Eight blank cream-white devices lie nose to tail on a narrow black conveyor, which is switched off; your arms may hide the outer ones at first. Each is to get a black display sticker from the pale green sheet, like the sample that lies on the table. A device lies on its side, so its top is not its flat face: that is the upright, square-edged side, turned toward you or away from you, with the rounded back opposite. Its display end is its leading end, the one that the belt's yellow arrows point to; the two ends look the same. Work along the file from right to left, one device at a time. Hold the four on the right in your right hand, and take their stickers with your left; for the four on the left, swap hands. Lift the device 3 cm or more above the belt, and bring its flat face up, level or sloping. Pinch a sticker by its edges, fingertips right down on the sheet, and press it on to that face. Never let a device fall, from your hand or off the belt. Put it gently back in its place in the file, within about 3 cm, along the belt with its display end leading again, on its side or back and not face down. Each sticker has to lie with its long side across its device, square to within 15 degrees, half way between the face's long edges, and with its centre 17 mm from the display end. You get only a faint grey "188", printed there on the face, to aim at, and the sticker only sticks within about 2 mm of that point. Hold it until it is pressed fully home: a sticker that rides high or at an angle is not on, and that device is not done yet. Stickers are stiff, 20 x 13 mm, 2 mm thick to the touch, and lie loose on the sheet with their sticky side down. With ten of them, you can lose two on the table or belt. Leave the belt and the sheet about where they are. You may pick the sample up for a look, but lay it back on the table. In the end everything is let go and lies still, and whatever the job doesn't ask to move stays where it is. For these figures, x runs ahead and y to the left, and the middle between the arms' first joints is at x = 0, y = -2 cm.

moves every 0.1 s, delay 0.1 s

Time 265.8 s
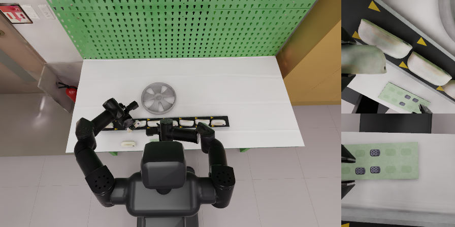C566 R486846354499600500492500600024e546747320 L422829372522596482548473417039e392729316

R499503498 L455503520513528517490
R499502499 L463506516511523514490
R499501499 L468508514509519512490
R498501499 L478512510506513509490
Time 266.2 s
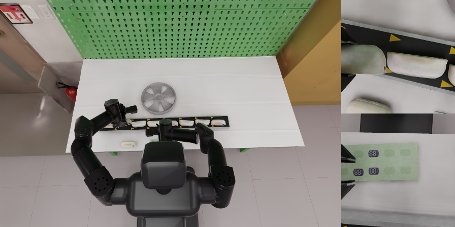C566 R486846354500600500493500600024e545747320 L406832379496600495519496402039e391726316

R498501499 L485515507504508506490
L493519503502504503490
L498521499
L500520499
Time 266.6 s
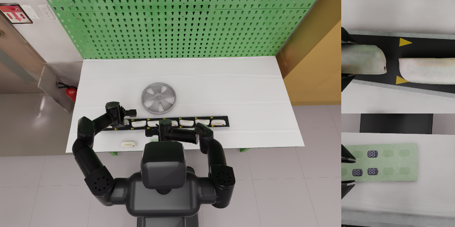C566 R485846354500600500492500600024e545747320 L402838381490600499512500401039e393728317

L500519499
L500515500
L501512499
Re501505496 L501506500
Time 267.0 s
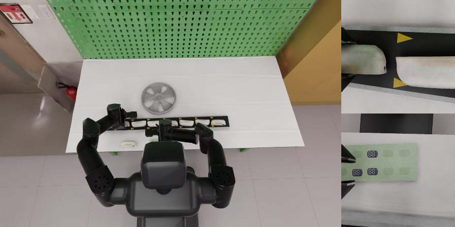C566 R485846354500600500492500600024e545748320 L402845380490599499512500401039e396732317

Re501505496 L501502500
R500501498
hold
R502499501
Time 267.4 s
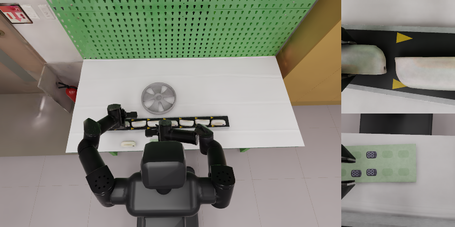C566 R485847353499600500492500600024e545749319 L402845380490600499512500401039e397733317

hold
hold
hold
hold
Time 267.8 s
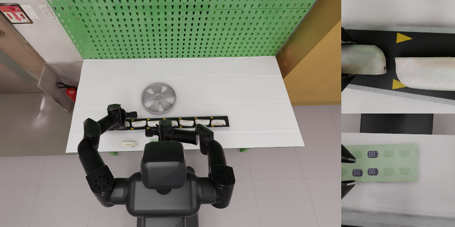C566 R486846353500600500492500600024e545749319 L402845381490600499512500401039e397733317

hold
R499501500 L501501500500500500526
R499502501 L501501500500500500526
R498505501 L501500500500500499523
R497507501501501500500 L500499500500500500508
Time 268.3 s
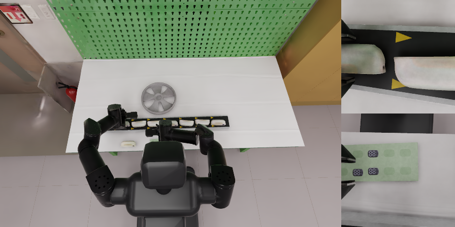C566 R486847354500600500492500600024e545749319 L402845380491600499512500401062e396733317

R498509500 L499491500
R498510499 L500483501
R498511499 L497473503
R498511499 L495469503
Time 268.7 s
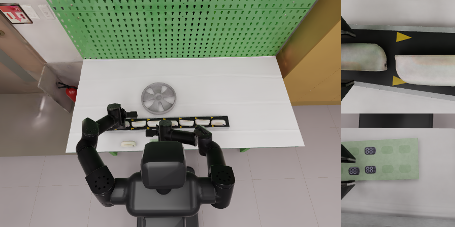C566 R486851354500600501494499600024e543751317 L402840380490600498512499401063e394730316

R498510499 L483474503501502501500
R498509499 L473482503501503503500
R498506499 L459490501500503504500
R499504498 L454495500500503505500
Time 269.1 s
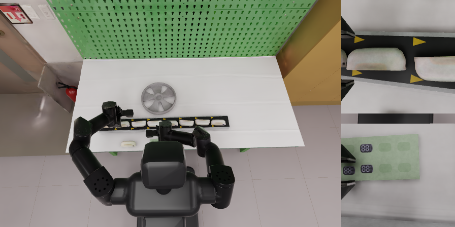C566 R485854354500600500494500600024e541752316 L393833380488599499508500400063e388725314

R499502499 L448497500500503506500
L450497500500503505500
L457497501500502504500
L464497501500501504500
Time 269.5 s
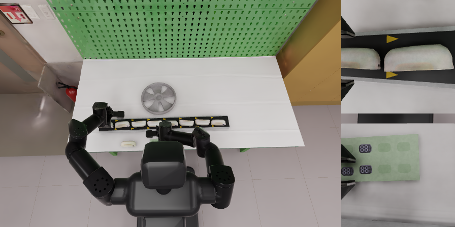C566 R485854354500600500494500600024e541752316 L374832379481598499504500400063e384724312

L480499500
L490500499
Re499504496 L496500499
Re499504496 L498500499
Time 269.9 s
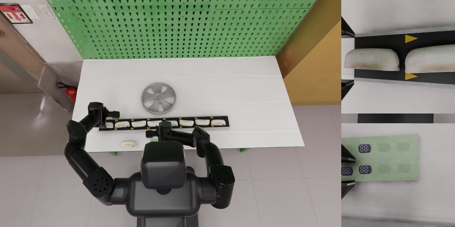C566 R485854355500600501493499600024e541752316 L369832379479598500503500400063e384724311

R500502498
R501501499
hold
hold
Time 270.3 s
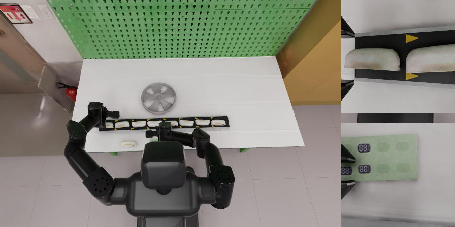C566 R485854354500600501493499600024e541753315 L369832379479598499503500400063e384724311

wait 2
R501500499499500499477 L500503500500501500500
R501500499499500499477 L501505500
R501501499500500500486 L503512501500502500500
R501501499500500500490 L505517501
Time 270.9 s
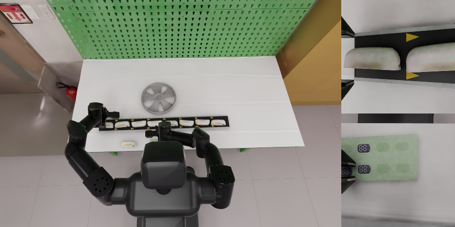C566 R485854354500600501493499600012e541753315 L369834379479598500502500400063e385725312

R501499499500500500490 L504521500
R501497499500500500490 L503522499
R502486500 L501520499
R503475503500500501490 L501518499
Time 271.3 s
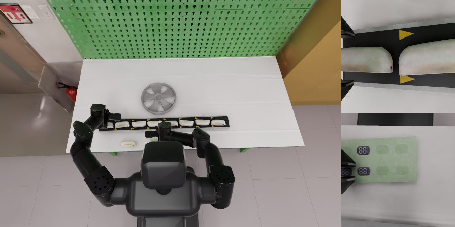C566 R485853353500600500493500600012e544752316 L370841379479598500501500400063e390731313

R505464510500498507490 L501511500
R508457515500498511490 L502506500
R516452520500498514490 L501502501
R518449522500497516490 L502501501
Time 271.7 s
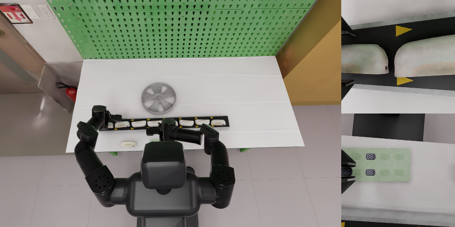C566 R484837354485599496488502599012e556747319 L370844379478598500501500400063e392734314

R521446525500497517490 L502501500
R522445525500497518490 L502501501
R521450523500498516490 L502501500
R521457520500498513490
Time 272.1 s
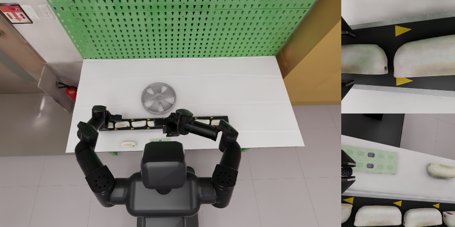C566 R488816361460591492482501598012e574740319 L370844379479598500501500400063e393734314

R515470515500499509490
R512480512501500506490
R507490506
R506496504
